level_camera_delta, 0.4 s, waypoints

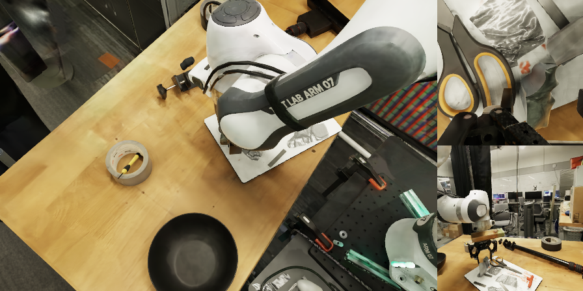R 32 614 334, 3 100 -1, 9 -2 -100, 56. Camera 656, 0 89 45, 100 0 0

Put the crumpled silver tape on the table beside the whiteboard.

R500504505501497504499
